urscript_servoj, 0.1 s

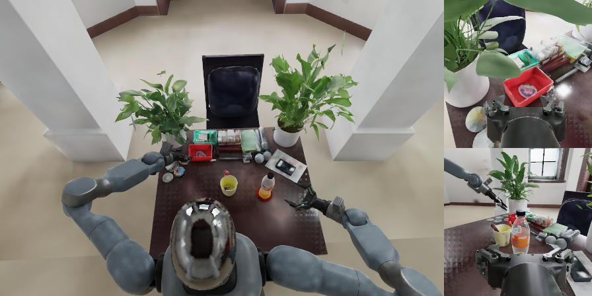R joints 35 -18 -101 98 65 25 -47, 357 -367 202, 61 72 -34, 76 -65 0, 102. L joints -28 -44 88 -84 -94 16 -2, 655 143 116, 56 -42 -71, -59 -81 1, 81. Camera -92 -40 1299, 55 -1 -84, -5 -100 -2
servoj([0.6152, -0.3117, -1.7711, 1.7181, 1.1303, 0.4381, -0.8116]) # right
rq_move(2) # right
servoj([-0.4963, -0.7691, 1.5296, -1.4639, -1.6352, 0.2713, -0.0331]) # left
rq_move(55) # left

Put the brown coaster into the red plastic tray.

rq_move(0) # right
servoj([-0.5141, -0.7111, 1.5731, -1.4010, -1.5281, 0.2360, 0.1535]) # left
rq_move(54) # left
